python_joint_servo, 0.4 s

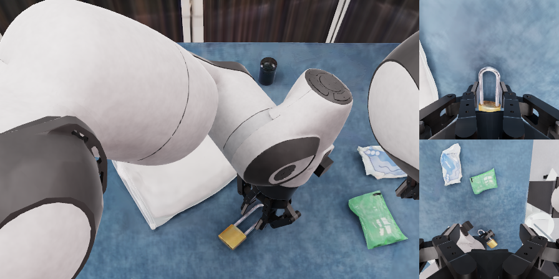R joints -1 -39 -1 -153 0 113 45, 331 -258 292, -2 2 -100, -100 4 2, 85. L joints -16 31 -29 -121 21 129 -54, 357 -100 27, -18 22 -96, -78 -63 0, 28. Camera 81 -6 817, 48 -2 -88, -4 -100 0
right.servo_j([-0.013, -0.688, -0.015, -2.679, 0.003, 1.973, 0.794])
right.gripper.move(0.085)
left.servo_j([-0.276, 0.534, -0.513, -2.108, 0.371, 2.250, -0.941])
left.gripper.move(0.028)

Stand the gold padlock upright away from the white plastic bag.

left.servo_j([-0.070, 0.158, -0.656, -2.321, 0.070, 2.285, -0.576])
left.gripper.move(0.000)
